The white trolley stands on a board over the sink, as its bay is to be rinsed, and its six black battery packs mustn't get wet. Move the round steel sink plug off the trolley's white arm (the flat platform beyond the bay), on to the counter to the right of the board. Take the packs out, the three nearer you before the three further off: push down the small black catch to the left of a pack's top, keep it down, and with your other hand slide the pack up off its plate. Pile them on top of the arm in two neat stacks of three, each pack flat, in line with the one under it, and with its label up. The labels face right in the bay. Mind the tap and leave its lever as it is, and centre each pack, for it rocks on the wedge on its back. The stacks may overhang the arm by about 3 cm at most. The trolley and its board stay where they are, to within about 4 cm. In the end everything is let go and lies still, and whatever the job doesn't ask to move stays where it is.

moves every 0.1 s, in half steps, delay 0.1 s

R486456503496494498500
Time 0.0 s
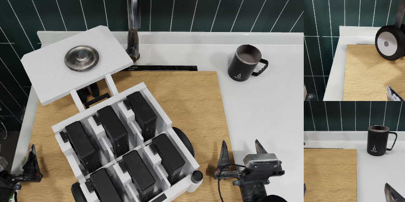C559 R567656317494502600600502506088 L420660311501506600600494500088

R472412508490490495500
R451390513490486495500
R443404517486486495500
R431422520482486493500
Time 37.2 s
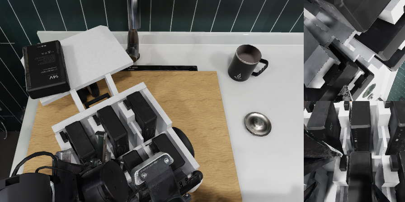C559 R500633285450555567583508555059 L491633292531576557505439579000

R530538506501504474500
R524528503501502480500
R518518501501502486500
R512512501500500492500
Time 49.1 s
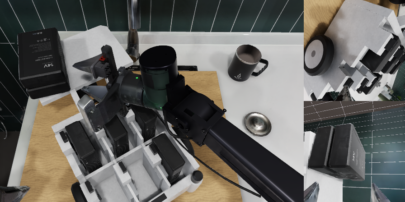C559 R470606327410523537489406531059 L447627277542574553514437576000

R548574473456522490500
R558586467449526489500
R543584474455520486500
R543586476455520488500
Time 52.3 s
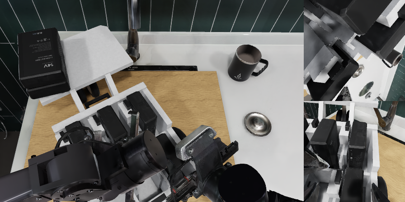C559 R517625299446545571579500561059 L505631302532576556505440580000

R528588492475512473500 L506510508
R529586490475512473500 L506510508
R527586489476512471500 L508510508
R527584489478510471500 L506506506
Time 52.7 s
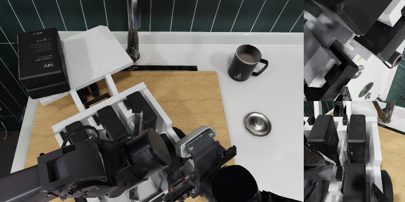C559 R517628298448548570582506557059 L507633303532576556505439579000

R528576492484508469500 L502502502
R530572492486506467500
R530572494486504467500
R530570492486504467500
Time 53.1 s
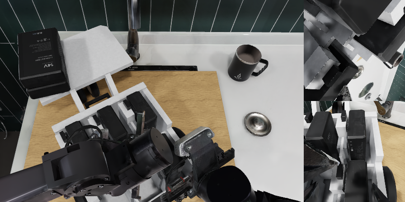C559 R517629298449549570583508555059 L507634304532576556505439579000

R528570492486502467500
R527558491490502471500
R523542491491502479500
R518528495495502486500
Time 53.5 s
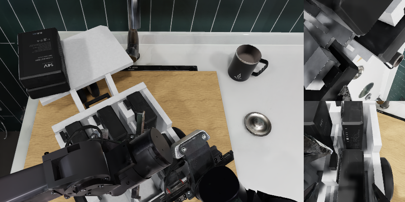C559 R519635298455557568584502554059 L507634304532576556505440579000

R512518495497500490500
R508512496498500494500
R504506498
hold
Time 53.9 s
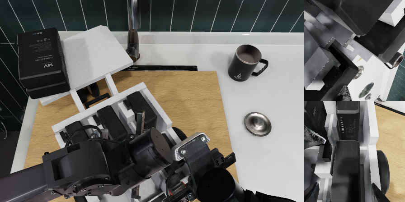C559 R521637297457560568584500554059 L507634304532576556505440579000

hold
hold
R498526506 L502514500
R493550510 L506526500
R490554507 L508532500
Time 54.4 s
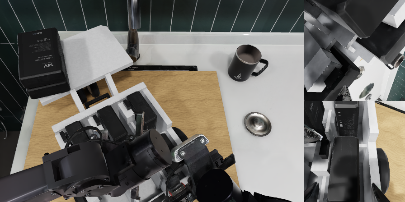C559 R521643298459561568585498553059 L507636303531577556506440580000

R488546505 L506530498
R492522504 L504530498
R492502504 L504534496
R494494502500498504460 L502528496
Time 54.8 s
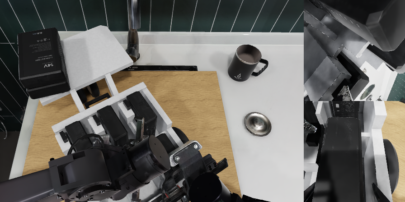C559 R521649299458560568585498553059 L507640303533575558504438578000

R496496500500498502460 L502522496
R496496500500498502460 L502522496494500504500
R498496502500500502464 L504522496494500504500
R498496500500500502464 L504522494494500504500
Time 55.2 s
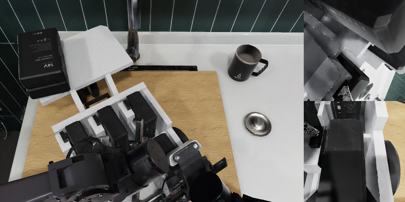C559 R520649298458561567584499554037 L507640303533574558503437578000

R498498500500500502464 L504522494494502506500
R494476508506502508490 L502522494494500506500
R491454514509504513490 L502522494494500504500
R491432514511504515490 L502522496494500504500
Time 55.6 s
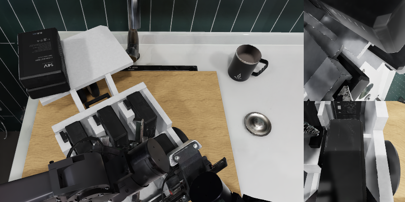C559 R520649299458561567584499554037 L507640303533574558503438578000

R489410515513504517490 L502522496494502504500
R493388518513506517490 L504522494496502504500
R495378518513506517490 L504522492494502504500
R501380512515506517490 L500508492494502506500
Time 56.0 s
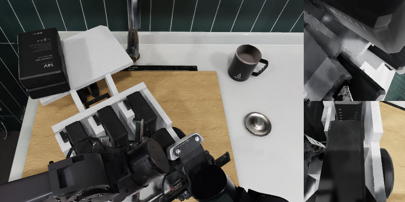C559 R519637299457560567584500554037 L507640303533574558503437578000

R508386506517506517490 L497496488494502506500
R510398507519506517490 L495490488496500504500
R516382501523508521490 L479470475
R520364495529508524490 L466444464
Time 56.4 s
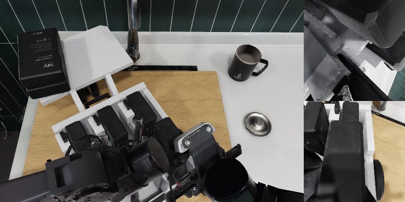C559 R521624297455557569583499555037 L506638301532576556505439579000

R516364495533506524490 L444432457
R512378499535506520490 L426438456
R498410502540500508490 L422468464500500502500
R488428505542494502490 L425490472502502502500
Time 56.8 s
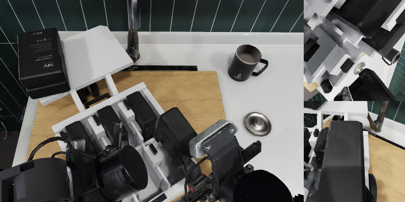C559 R522608294450544575581492559037 L494625293534576556505439579000

R480434507544490500490 L431504476502504502500
R478432507544490500490 L437506479504504502500
R477430509546490502490 L443506481504504500500
R477430511546490502490 L447506483502504500500
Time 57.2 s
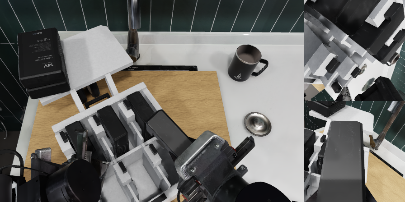C559 R516605293444533576570470565037 L481626288536575556506438578000

R473426517544490502490 L451504485502504502500
R469424520544488504490 L455506486502506502500
R463424524544486506490 L457508486
R459420524544484504490 L461506486502504502500
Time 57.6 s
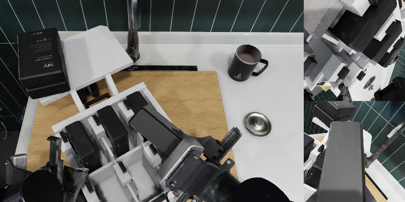C559 R510602296439523575558448563037 L472626285538573556508437577000

R457416524546482506490 L465506486
R457412522548482509490 L467506488500504502500
R459408522548482509490 L468506490
R459404520550480509490 L470506490
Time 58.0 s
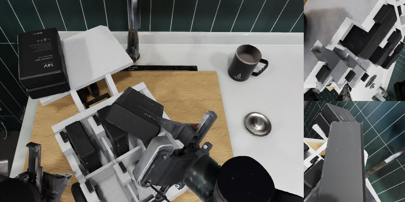C559 R500600302431516571543430557037 L465626283540573556509436577000

R461402518550480509490 L472508490502502502500
R461394516551478511490 L474508491
R463388514553478511490 L476504493502502502500
R465382512555478513490 L478504495
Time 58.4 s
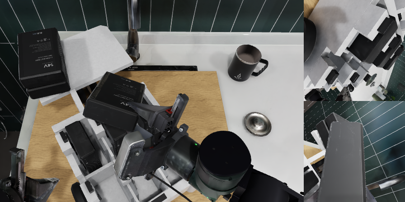C559 R491599307424512563526416547037 L459626281542572556509436576000

R461380514555478513490 L480504495
R457382516555478511490 L480504495502502504500
R453392521551478511490 L482504497
R451400525547480511490 L484504497
